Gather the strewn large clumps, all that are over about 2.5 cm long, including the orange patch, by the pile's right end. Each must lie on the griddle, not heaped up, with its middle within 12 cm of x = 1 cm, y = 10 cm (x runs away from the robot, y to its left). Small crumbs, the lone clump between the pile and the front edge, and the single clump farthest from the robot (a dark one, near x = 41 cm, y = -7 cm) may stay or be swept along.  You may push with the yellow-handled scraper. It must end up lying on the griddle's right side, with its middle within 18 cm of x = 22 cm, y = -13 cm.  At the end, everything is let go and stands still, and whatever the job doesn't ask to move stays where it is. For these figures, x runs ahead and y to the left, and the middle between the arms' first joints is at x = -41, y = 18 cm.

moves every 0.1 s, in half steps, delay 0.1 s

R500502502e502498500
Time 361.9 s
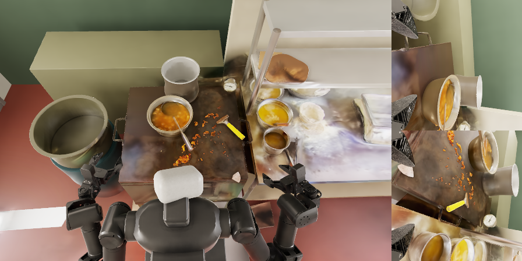C559 R590771365463557573590501544092e583783268 L396770386521526594598502478093e406792260

R503506504497494494500e510490496
R506514509494488489500e523480492
R507520515492484487500e533468488
R507526519491480485500e540458485
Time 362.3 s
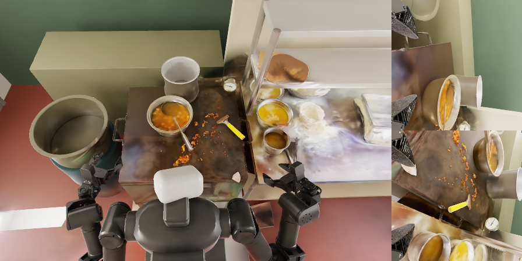C559 R590773366462561570587497549092e586780267 L396770386521526594598502478093e406792260

R504530524491476483500e546450486
R499536529491472483500e553440491
R492538534491470483500e556430497
R482540540492468487500e560422504
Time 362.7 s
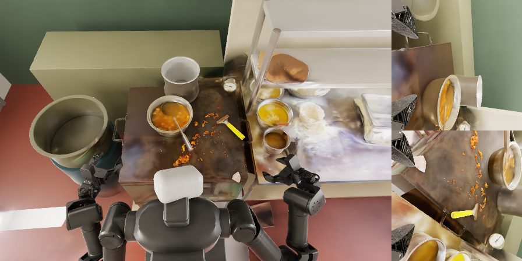C559 R590778372459569560575489565092e595770266 L396770386521526594598502478093e406792260

R471540543495468495500e557418513
R463540547498470500500e554416521
R456540550501474504500e550416532
R448538553502478510500e546418545
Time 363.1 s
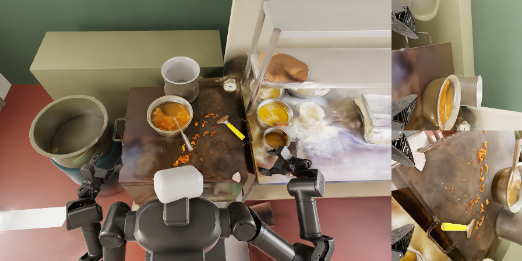C559 R583784383448570549558486580092e607753269 L396770386521526594598502478093e406792260

R445536556501484516500e540422558
R448536562501492520500e532430568
R453534567504498522500e525440575
R461534569504506524500e517450578
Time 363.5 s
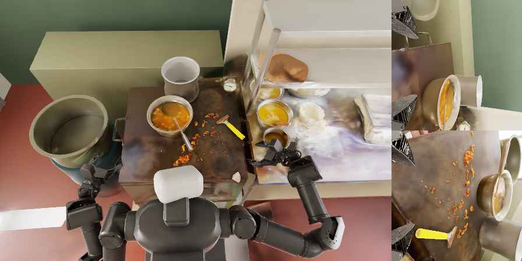C559 R571788397435560547551489585092e614738281 L396770386521526594598502478093e406792260

R472536576502512524500e510460582
R484540576502516522500e504472584
R495542578503522518500e497482580
R502544573501524516500e492492574
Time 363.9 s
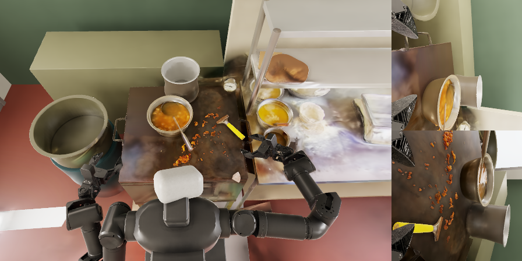C559 R565793415431545557561494579092e616731298 L396770386521526594598502478093e406792260

R507542566502522514500e489500567
R514540560504522510500e488504559
R519540550501522508500e488506549
R517532540501518506500e488508539
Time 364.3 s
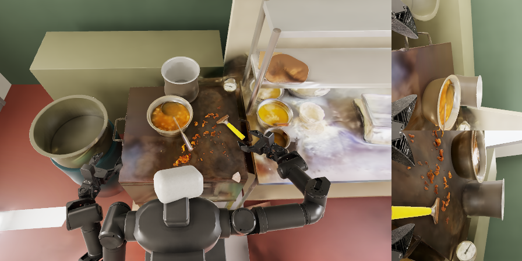C559 R567799429438536569574499567092e614730311 L396770386521526594598502478093e406792260

R513526526500512502500e491508528
R509516515500506502500e494504515
R505506505e497502507
R502504500
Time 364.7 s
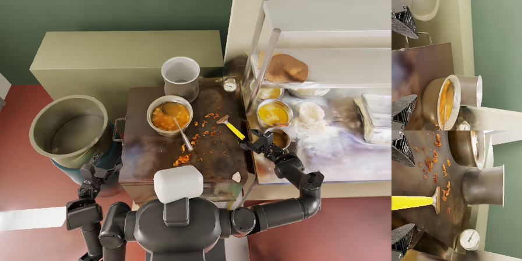C559 R569803434442534574579500561092e613732316 L396770386521526594598502478093e406792260

hold
hold
hold
R497506509500502500461
R495514517502502502461
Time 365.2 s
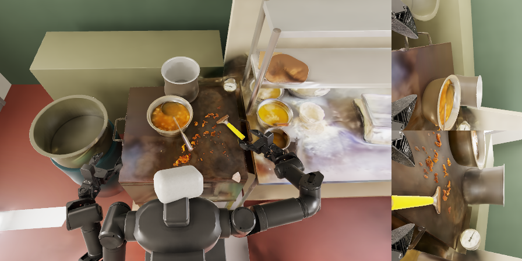C559 R569803434443534574579500561090e612732318 L396770386521526594598502478093e406792260

R485532533505500503467
R481552546505500505484
R477560544505500503495
R480560540505500503500
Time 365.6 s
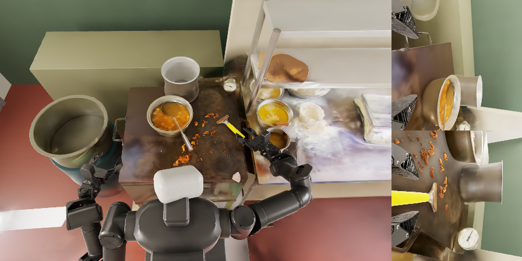C559 R566809443442528576580500560054e607737328 L396770386521526594598502478093e406792260

R485550529
R487546518502500502500
R492532514502500502495
R491528508502500502495
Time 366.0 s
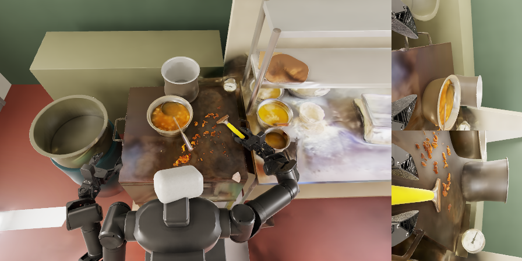C559 R563818448441525577580500560053e599746336 L396770386521526594598502478093e406792260

R497512505502500500472
R500508500500500500474
R502500502500500500481
R500500500500500500493
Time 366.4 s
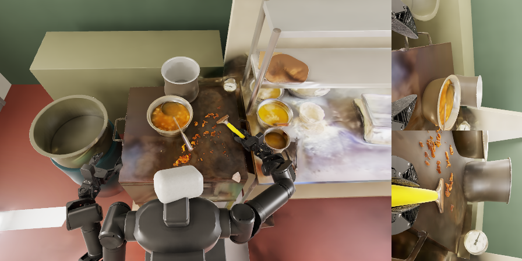C559 R562820449441524577580500560028e597750338 L396770386521526594598502478093e406792260

hold
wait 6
R500482502
R500464502498500498500
R501438504497500496500
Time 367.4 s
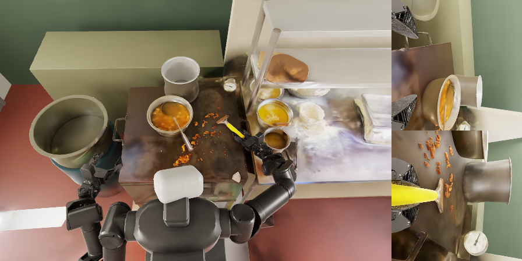C559 R562819449441525577580500561026e598747337 L396770386521526594598502478093e406792260

R499422506495500497500
R497412509498500498500
R495412509498500498500
R488416510495506495474
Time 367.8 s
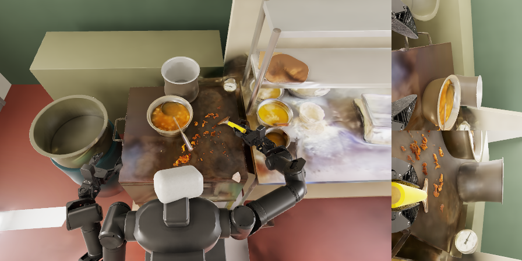C559 R562805450442530576580500561027e605736332 L396770386521526594598502478093e406792260

R478416514495510495474
R445422523491524495475
R424438533486538492490
R395442538485540492490
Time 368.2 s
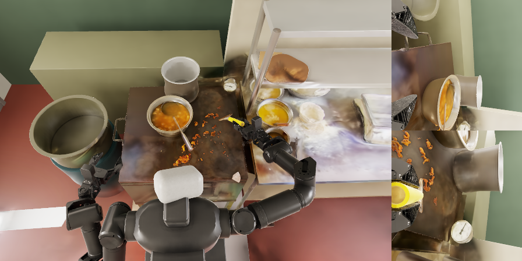C559 R557794453458541581589500546026e607726329 L396770386521526594598502478093e406792260

R388450547483546493490
R392472555479546495490
R396488558477542498490
R417506563475542498490
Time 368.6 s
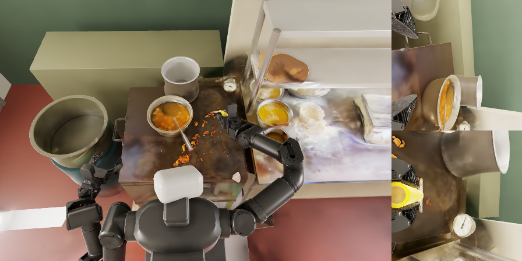C559 R538787463490555583599500512026e594718345 L396770386521526594598502478093e406792260

R428514563476540500490
R451512549484528501490
R469510534490518502490
R495508517494510501490
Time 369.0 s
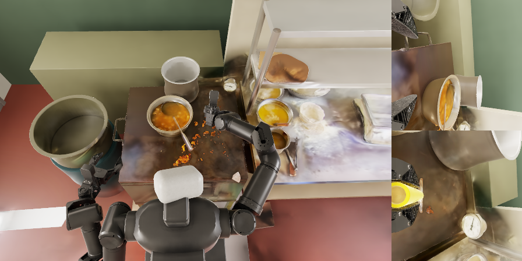C559 R525790473509567574599500488026e572717361 L396770386521526594598502478093e406792260

R497502507
R503500504
hold
hold
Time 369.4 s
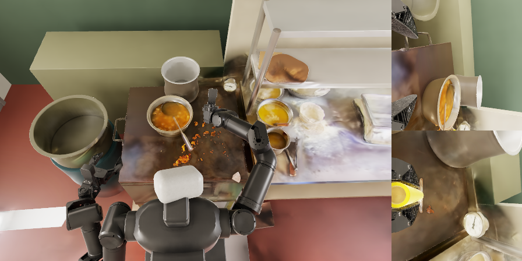C559 R525790475511568573599500485026e568718363 L396770386521526594598502478093e406792260

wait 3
R500514500
R502530500
R503532493500502498490
R504524487
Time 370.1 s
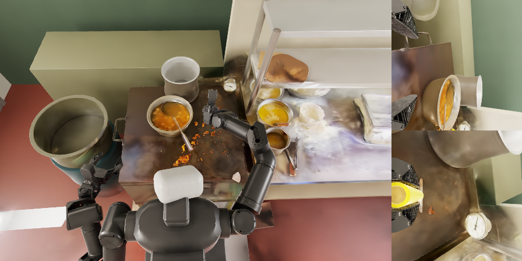C559 R525794475511568573599501485026e568719363 L396770386521526594598502478093e406792260

R500510465498504498490
R503506445496506499490
R498504431496508501490
R496502428496508501490
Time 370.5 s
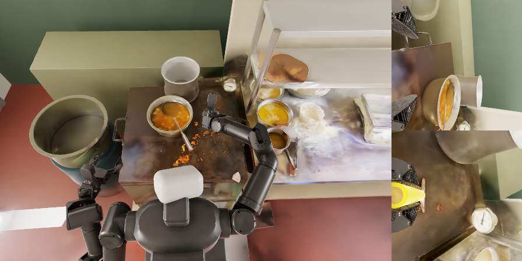C559 R525795467514568571598500481026e572720362 L396770386521526594598502478093e406792260

R492502426496506501490
R492502428496506501490
R492500426
R492500426498504500490
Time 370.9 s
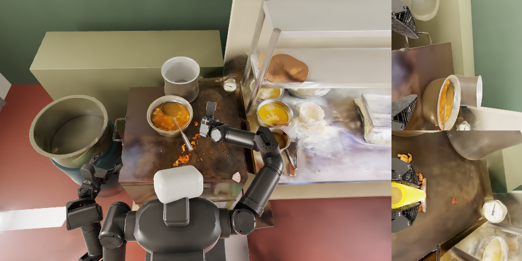C559 R524795453518570569597500475026e577720359 L396770386521526594598502478093e406792260

R492500428496504501490
R490502427496502501490
R490500427
R490500427496500503490
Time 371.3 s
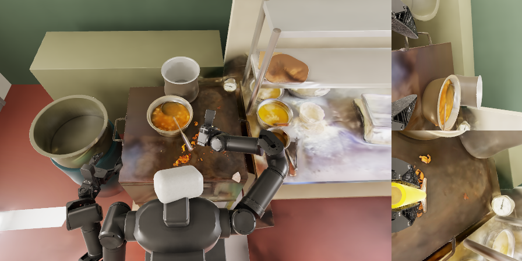C559 R522795438520571567596500473026e582720356 L396770386521526594598502478093e406792260

R492502426
R492502426496498501490e511484492
R489504425496496501490e507478493
R492500426496494499490
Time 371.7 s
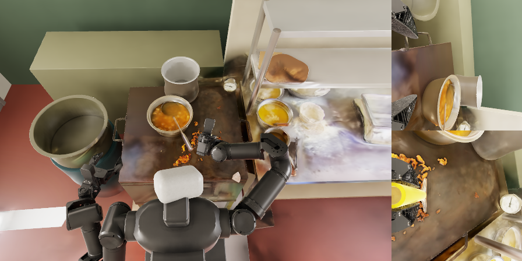C559 R520795424518573566596501473026e585719354 L396770386521526594598502478093e406792260

R492502426496492499490
R492500426496492501490
R492502426496490501490e507480491
R490502427496490501490e503472493
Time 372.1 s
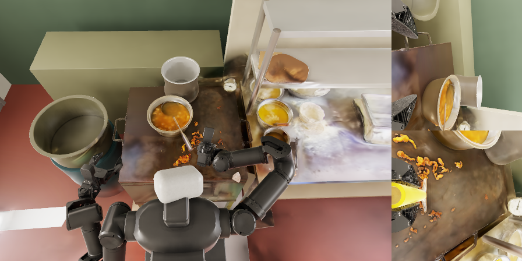C559 R518794411515574565597500477026e588718352 L396770386521526594598502478093e406792260

R490502427498486498490
R489502425498484498490
R490502427496484499490
R486500429496484499490e501478494
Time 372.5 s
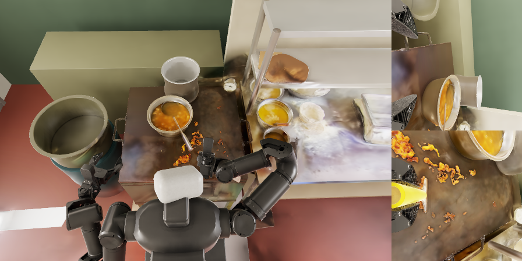C559 R516794397509575565599500487026e589714350 L396770386521526594598502478093e406792260

R486498443496486499490e494470499
R484494456496486499490
R495474483498494500490
R505456503
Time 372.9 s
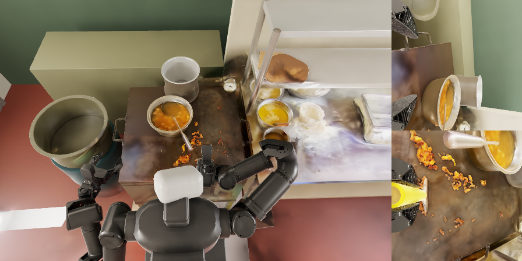C559 R513793385502578563600499497026e589710349 L396770386521526594598502478093e406792260

R507458531504506501490e503456483
R510470545506510501490e489458496
R519484566506516499490
R522492580504522499490
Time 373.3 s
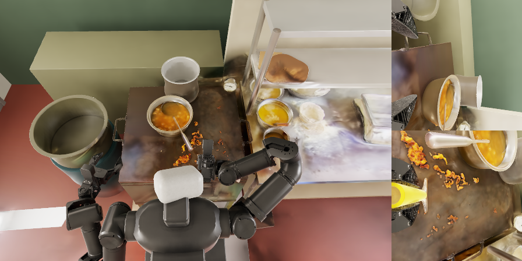C559 R515787391505577564600500493026e589703347 L396770386521526594598502478093e406792260

R515496562504518499490
R507498539504510499490e475480510
R505502517e485480505
R505498507
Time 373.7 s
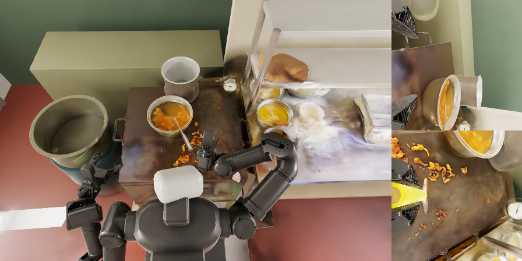C559 R517787402512575565598500482026e586701349 L396770386521526594598502478093e406792260

hold
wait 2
R510496510498502500490
R519494519496504501490
R542490544496508503490
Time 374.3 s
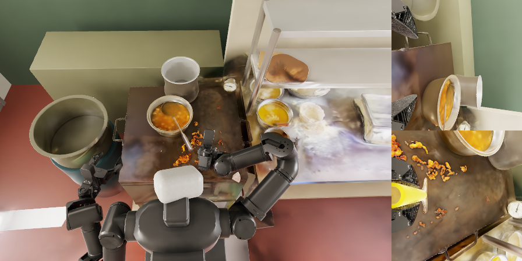C559 R518787403513576564598499481026e586700348 L396770386521526594598502478093e406792260

R559492561494510503490
R583498581492516503490e527490469
R595504593490518504490e519494479
R589510582492518501490
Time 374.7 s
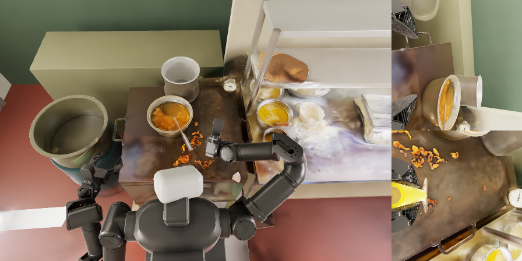C559 R531787415515580558597500475026e591699343 L396770386521526594598502478093e406792260

R572514567494514503490
R543528537494508501490
R528536520498506500490
R502532500
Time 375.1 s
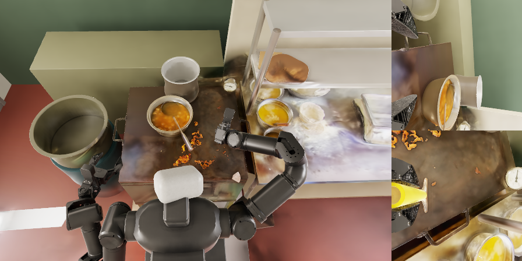C559 R543790427519582554594500467026e592700342 L396770386521526594598502478093e406792260

R492520489
R471508472498496500490
R456506457
R450504446498494498490
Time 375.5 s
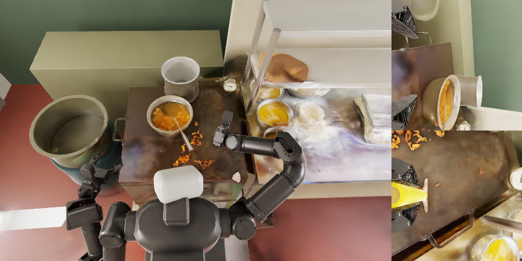C559 R540793425518582554594500467026e592702344 L396770386521526594598502478093e406792260

R448504442498492498490
R450504442498492500490
R452504441500492500490
R455504441500490500490
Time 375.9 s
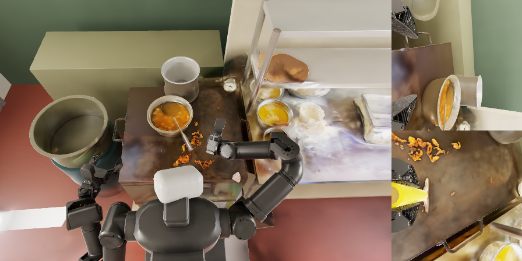C559 R531793415517583554596500470026e590701345 L396770386521526594598502478093e406792260

R455504437498488500490
R461504436498486500490
R464504433498484500490
R472504432498484498490
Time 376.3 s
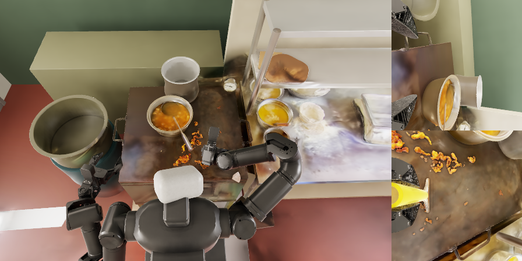C559 R522794402511582555598500479026e589701346 L396770386521526594598502478093e406792260

R474504429500484498490
R480502430500482500490
R484502430498480500490
R495492456498486500490
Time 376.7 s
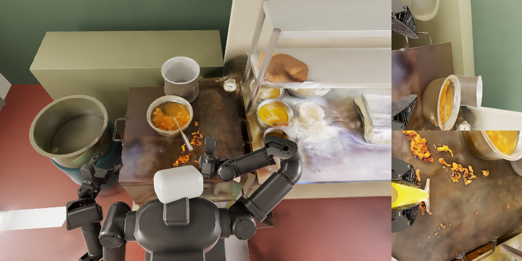C559 R516794388505582556600500492026e589701346 L396770386521526594598502478093e406792260

R498484478500492498490
R503466506500500500490e508476478
R507458519
R515464552504510501490
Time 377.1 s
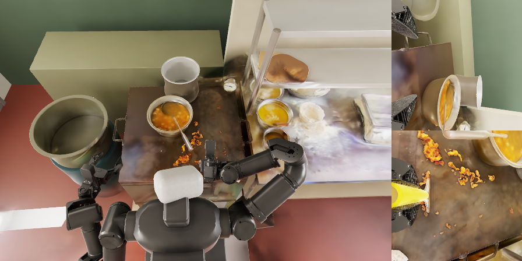C559 R517790384503584555600499496026e591698342 L396770386521526594598502478093e406792260

R522484569504520501490
R528494579502524500490
R530496582500524500490
R521496563500518500490
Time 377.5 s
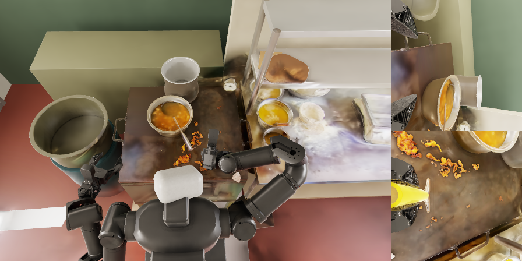C559 R522787398510583555598500483026e591696342 L396770386521526594598502478093e406792260

R513498540500510500490
R505500517
R501500506
hold
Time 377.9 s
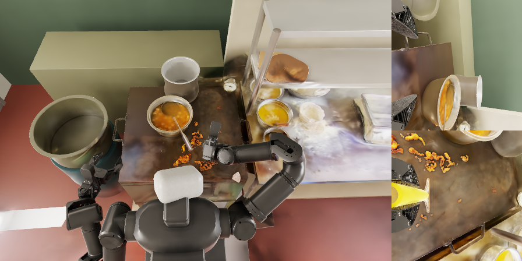C559 R524786405514583555597500476026e589696343 L396770386521526594598502478093e406792260

hold
R496500513500498500490
R492500526500496500490
R486498561498490500490
R481498588498484500490
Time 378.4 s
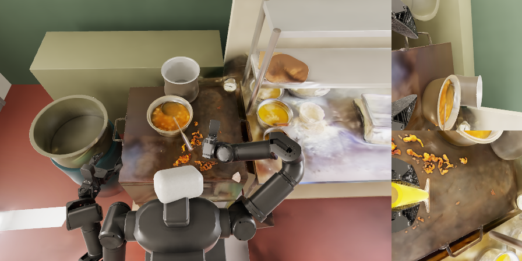C559 R523787409512583554598500479026e587696345 L396770386521526594598502478093e406792260

R476496622500482502490
R472500637498478500490
R472502645498478500490
R472506647500478500490
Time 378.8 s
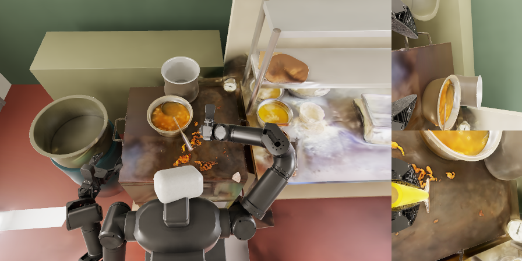C559 R516787433502584554600500496026e578696351 L396770386521526594598502478093e406792260

R477510630500482500490
R481512613498486498490
R487520577500490498490
R496526549502496500490
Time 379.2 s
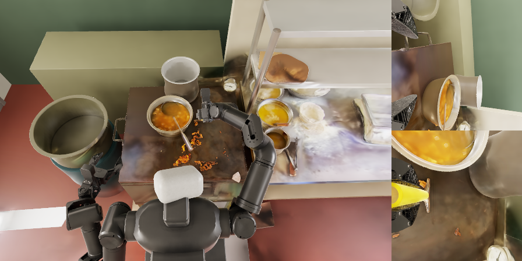C559 R510789457494585553599500511026e562700361 L396770386521526594598502478093e406792260

R502532514
R502524498498498500490
R499510468500494500490
R501504445500492498490e552492483
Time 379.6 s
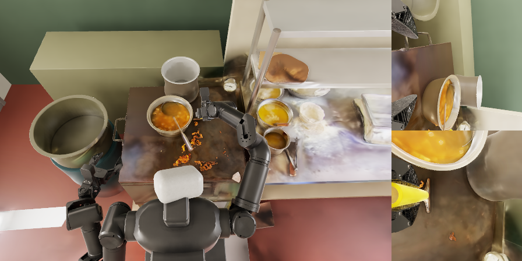C559 R510793461493585552599501512026e557703363 L396770386521526594598502478093e406792260

R498502427498490498490e559490478
R491502424498490502490
R493502422498494500490
R497500421
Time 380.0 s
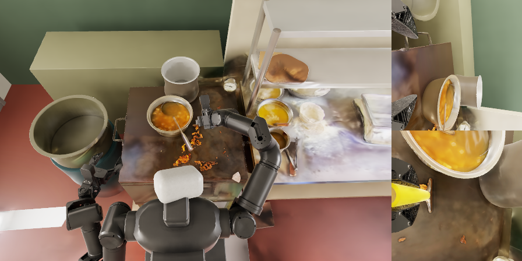C559 R510794447490585552598500518026e570701358 L396770386521526594598502478093e406792260

R496500419
R500502419
R505502420500504500490
R509504421500508500490
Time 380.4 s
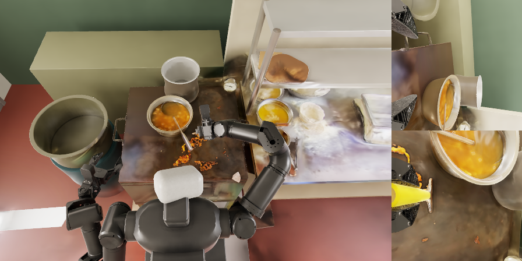C559 R509794433490585552598500519026e578700354 L396770386521526594598502478093e406792260

R513504421498512500490
R517506422498514500490
R515506422498514500490
R515506420498516500490
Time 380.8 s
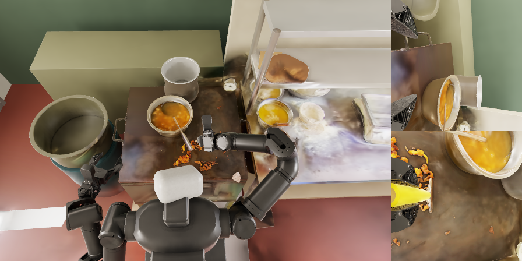C559 R512794418495585553600500510026e585701349 L396770386521526594598502478093e406792260

R509506419498514500490
R504506418498512500490
R497502423498508500490
R494500428498506500490
